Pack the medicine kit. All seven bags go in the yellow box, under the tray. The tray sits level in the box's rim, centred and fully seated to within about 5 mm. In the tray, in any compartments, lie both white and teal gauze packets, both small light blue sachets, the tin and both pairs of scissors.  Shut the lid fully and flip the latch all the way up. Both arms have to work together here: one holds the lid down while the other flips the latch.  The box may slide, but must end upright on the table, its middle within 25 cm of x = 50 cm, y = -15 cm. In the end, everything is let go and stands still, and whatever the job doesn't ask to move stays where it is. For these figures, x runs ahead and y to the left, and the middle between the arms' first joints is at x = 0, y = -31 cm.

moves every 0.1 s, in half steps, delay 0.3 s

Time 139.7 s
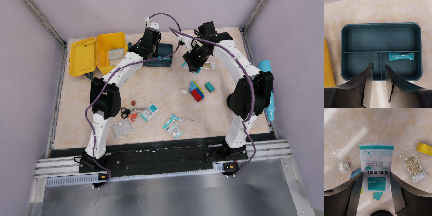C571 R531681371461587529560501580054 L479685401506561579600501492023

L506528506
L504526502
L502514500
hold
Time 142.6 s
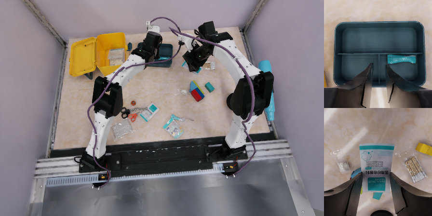C571 R531681371461587529560501580054 L480691402506560580600501492023

L500552498
L500556498
L498562496
L498564496496498504500
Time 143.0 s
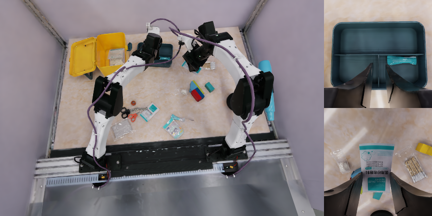C571 R531681371461587529560501580054 L481693403506558581600500492023

L498568496494498504500
L498564496494498504500
L500558496494500504500
L500558494494500504500
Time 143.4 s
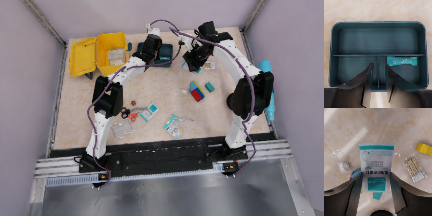C571 R531681371461587529560501580054 L481694403506557582600499493023

L499560492492500505500
L499560492492500505500
L499558492492500505500
L501554492492500505500
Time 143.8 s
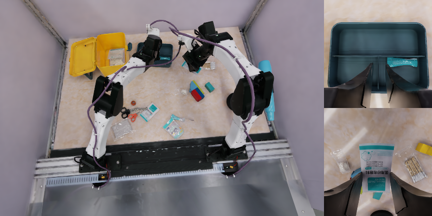C571 R531681371461587529560501580055 L481695404506556582600499493023

L501540492492500503500
L502518496
L502496498
L502488500
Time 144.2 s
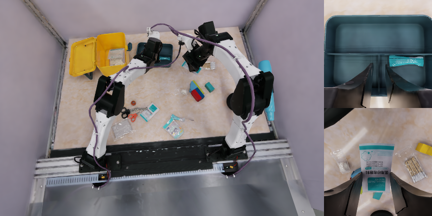C571 R531681371461587529560500580055 L480701403505559581600501494023

L502488500
L502488500
L500488500
L500488500
L500488502
L502486502
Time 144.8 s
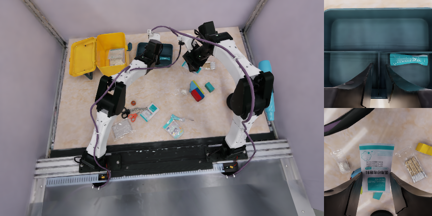C571 R531681371461587529560501580055 L480704402504560580600501494023

L502486504
L502486504
L502484504
L502486504
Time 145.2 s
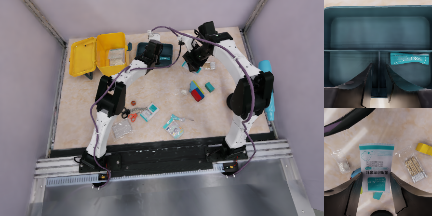C571 R531681371461587529560501580055 L480704402504561579600502494023

L502488504
L502488504
L502490502
L500492502
L500494500
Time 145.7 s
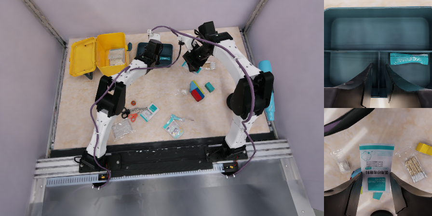C571 R531681371461587529560501580055 L480703402504561579600501494023

L500494500502500500478
L500494500502502500478
L500494500502502500487
hold
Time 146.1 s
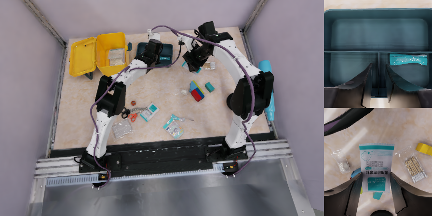C571 R531681371461587529560501580055 L480703402504560580600501494018

hold
hold
hold
hold
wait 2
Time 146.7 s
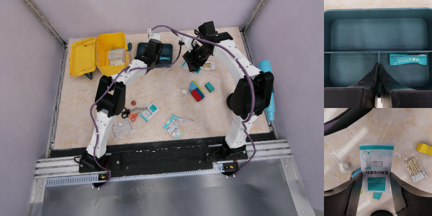C571 R531681371461587529560501580055 L481703402505560580600501494002

L502498504
L502498504
hold
hold
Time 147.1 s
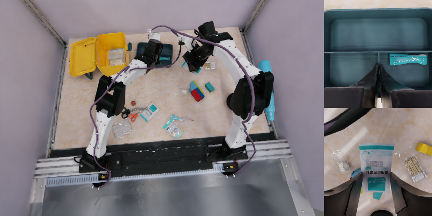C571 R531681371461587529560501580055 L480703402505560580600502493002

L503492484500508498499
L505484466500516500499
L507484440500528500499
L514484427502538500499
L522488419504546498499
L530490424504548498499
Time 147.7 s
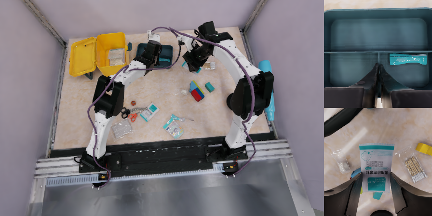C571 R531681371461587529560501580055 L480702399508561579599501489002

L532490448506538496499
L531490456506536496499
L527494460506532496499
L521500458502530498499
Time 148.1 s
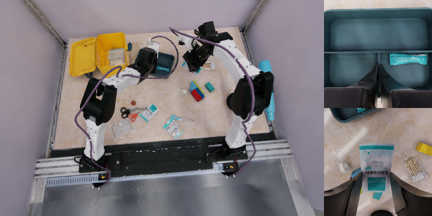C571 R531681371461587529560501580055 L480701385522563575596502471002

L521500462502526498499
L520498475502520498499
L518502479502518498499
L518506481500516498499
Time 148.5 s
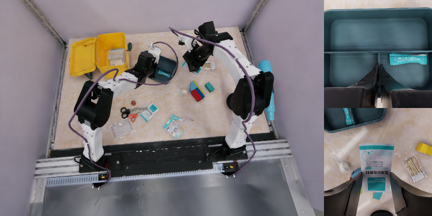C571 R531681371461587529560501580055 L481701379533561572591502458002

L514510479500514498499
L514514477498514498499
L514512477500514498499
L516510479500514498499
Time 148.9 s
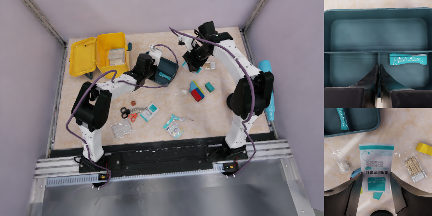C571 R531681371461587529560501580055 L482700376538560570587502451002

L513506485500512498499
L513504491500508498499
L512502495500506498499
L510504495
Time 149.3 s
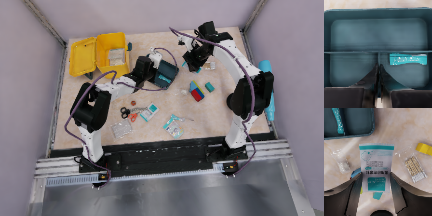C571 R531681371461587529560501580055 L483702373541561568585501447002

L511506493
L511506493
L508506495
L506506496
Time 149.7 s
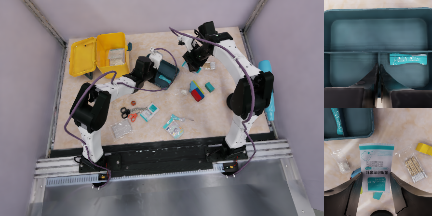C571 R531681371461587529560501580055 L483701373543560568584501446002

L502504498
L500506500
L498506500
L498506500
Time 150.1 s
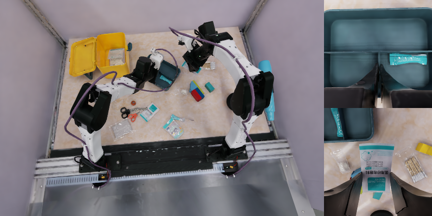C571 R531681371461587529560501580055 L484701372544560567583501445002

L498506500
L498506500
L498506500
L498506500
L498506500
L498506500
L498506500
L498506500
L498504500
L498504500
L498504500
L498504500
L500504500
L500504500
L500504500500500500517
L500504500500500500517
L500504500500500500515
L496508496
L496510494
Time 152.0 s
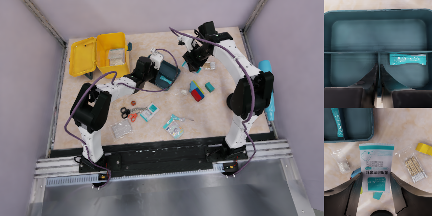C571 R531681371461587529560501580055 L485701372545559567583501444010

L496510494
L496510494
L496496494
L496480494
L498456494
L498432496
L489408481498504502500
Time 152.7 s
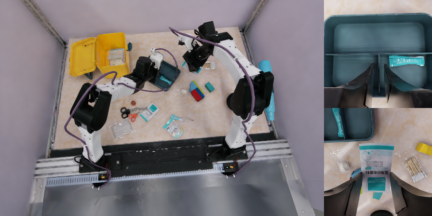C571 R531681371461587529560501580055 L485701372545558568583501444018

L480386468502510498500
L482394469504510498500
R487488487 L476426450502514498500
R474478472 L459476431494514504500
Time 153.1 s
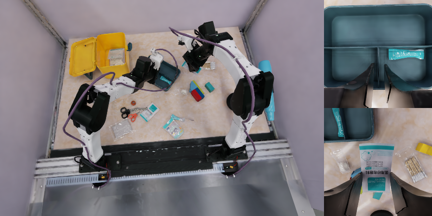C571 R531681371461587529560501580055 L483699369543563564583500444018

R467468463498498500490 L448512418487516507500
R447480462 L444512417487518507500
R426496468500496500490 L448496422494518506500
R422514476 L452486424496520504500
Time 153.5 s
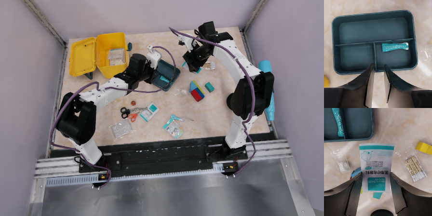C571 R531680370461588529561500579055 L481689362549561562578501438018

R421520504500498500490 L454486422498520504500
R423520534500500502490 L454490420496522504500
R427522557 L454498420494520506500
R425528562500500500490 L452502416494520506500
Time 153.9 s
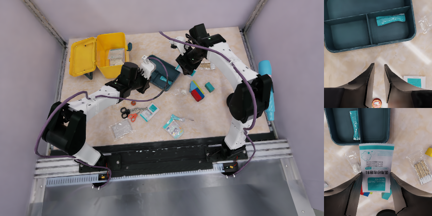C571 R522679365461588527557500582055 L473691350551566555573500432018

R424530552 L453502414492520505500
R424526546496498500490 L453504414492520505500
R439536531 L453504414492522505500
R459550517494500498490 L453508412491522507500
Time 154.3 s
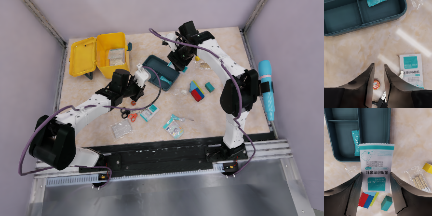C571 R512681373460587529557499582055 L466691338555568549567501425018

R473558506492500497490 L453512410489522507500
R478560504 L453512408489522507500
R478560504 L453512404487522507500
R477558506 L453514404487522507500
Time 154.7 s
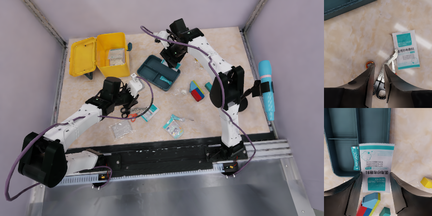C571 R505685379460587528556499583055 L459691327557570544560502420018

R478550504 L453516402487524507500
R478536504 L455518402485524507500
R478526504 L459518407485522507500
R480526500 L470516419486518505500
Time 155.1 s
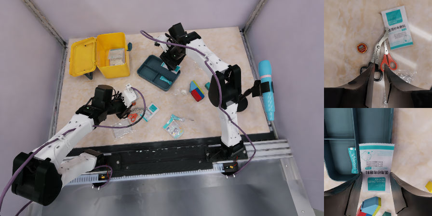C571 R505691379461588526556500583055 L452692316558572538552503415018

R480526498 L477520430486516503540
R482526497 L481522436486514503540
R484524497 L482522442486512501540
R490520497 L486518449486510501536
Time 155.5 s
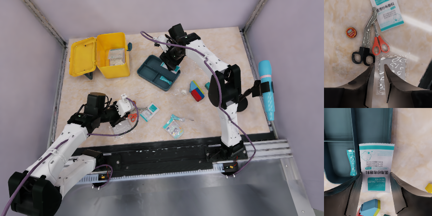C571 R504691380460587527556500583055 L446693306558574533545504411024

R498510500 L489514455488508499531
L491514457488508499516
R502496502 L491514459488506499500
R502496502 L491512459488506499500
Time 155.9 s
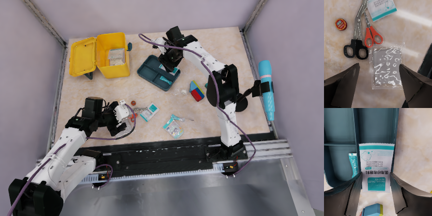C571 R502695379460588526555501583055 L443695301558576529541504409084

R502496502 L493512461488506499500
L497508466488504497500
R502498502 L498506470488502497500
L500504472488502495500
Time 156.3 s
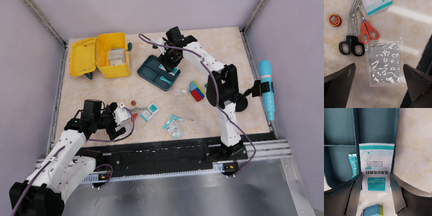C571 R502695379460588526556501583055 L441696299558577527538504408092

L502504474488502495500
L502506476486500497500
L502506476486500497500
L502504478488500497500
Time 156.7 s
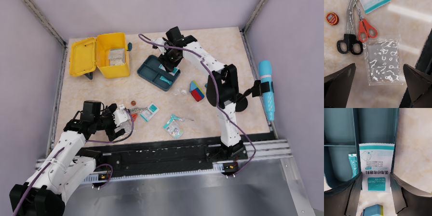C571 R502695379460588526556501583055 L441697298558577527537504407092

L501502484492500497500
L501502490
hold
hold
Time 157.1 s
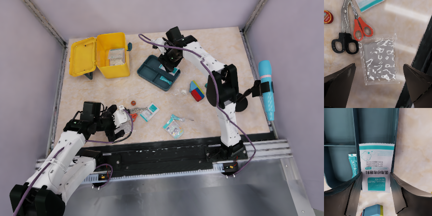C571 R502695379460588526556501583055 L441697295559578523537500407092

hold
hold
R498504500
R496508498
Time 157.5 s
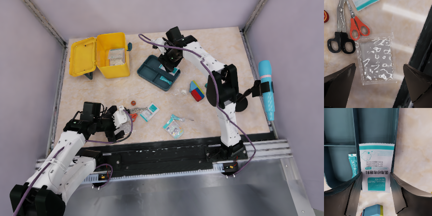C571 R502695379460588526556501583055 L441697294559578522536498407092

R494516498 L500498504
R492520497
R492520495500500500514
R494522494500500500511
R495520492498500500510
R495516492
R495512492
R495512492
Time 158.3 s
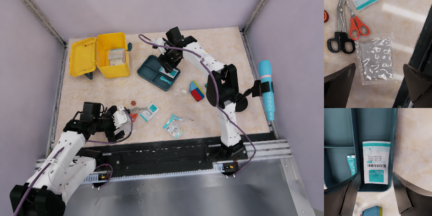C571 R502696380460587527556500583065 L441697294559578522537498407092

R495510492
R494504494
R497460488
R502422480500496500500
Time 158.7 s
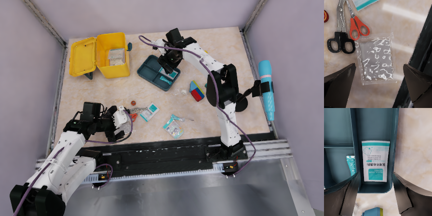C571 R502697379460588527556500583065 L441697294559578522537498407092

R510422451500494500500
R516424429502492500500
R521436413504490502500
R517448413508488503500
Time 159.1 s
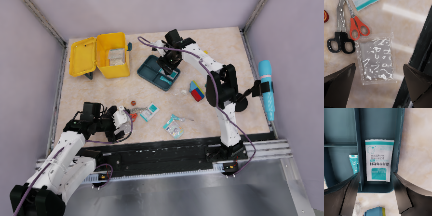C571 R501697377460588525556502583065 L441697294559578522537499407092

R514460423512488505500
R512472429511488507500
R512474429510488507500
R509472431511488507500
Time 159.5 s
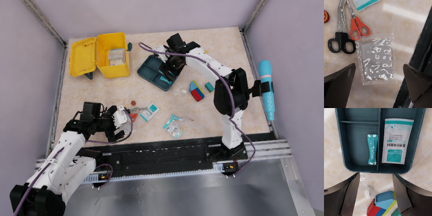C571 R504692363461590521553503585065 L441697294559577522537499407092

R507470430511486507500
R508472426511486507500
R510476425511486507500
R512480427510488507500
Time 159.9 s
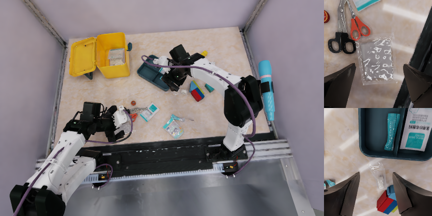C571 R508693349461590519549503587065 L441697294559577522537499407092

R512482425508488505500
R512482427508488505500
R512486427508488505500
R514488423506490504500
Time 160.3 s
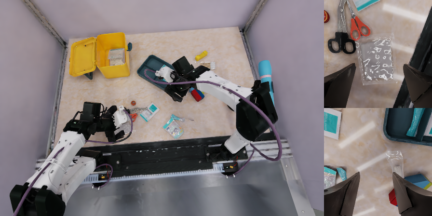C571 R510693335459589518544502590065 L441697294559577522537499407092

R514488427506492504500
R513490435506494504500
R510490451506496504500
R509500467504498502469
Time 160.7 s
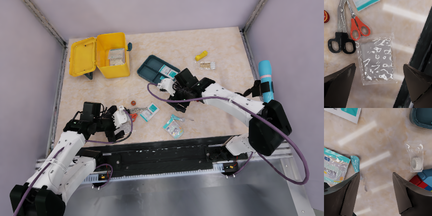C571 R512693322457589516538502593065 L441697294559577522537499407092

R506508478504498502469
R505516482502498502479
R503514486
R501506490
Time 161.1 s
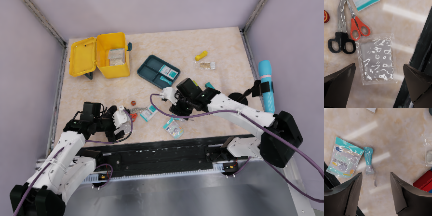C571 R514693313455588516534501594046 L441697294559577522537499407092

R498500494506498504500
R498500494506498504500
R498502494504498502500
R500502494
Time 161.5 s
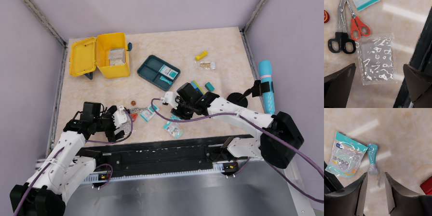C571 R515697310456589514534502594035 L441697294559577522537499407092

hold
R500496500
R500492502
R500492502
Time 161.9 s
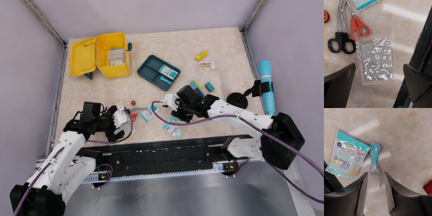C571 R515699309455588514532501595035 L441697294559577522537499407092

R500492500
R500492500
R500492500
R500496500
hold
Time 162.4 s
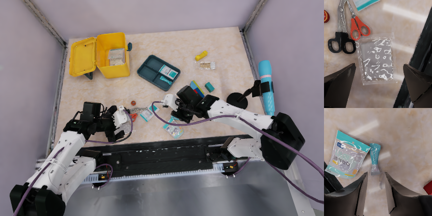C571 R515699309455588515533501595035 L441697294559577522537499407092

hold
hold
R498512498 L498510504500498500500
R494522498 L495520508500494500500
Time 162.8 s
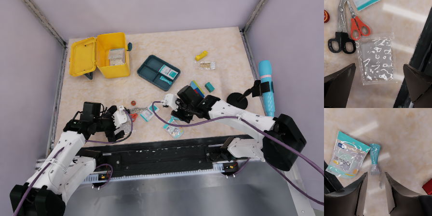C571 R515698309454588516533500595035 L441697294559578522537499407092

R492528497 L495528510500492500500
R490530499500498500500 L494534506498492500500
R492532501 L496540496496494500500
R494530504 L497542490494494500500
R494528504 L499538488
R494522506 L499534488
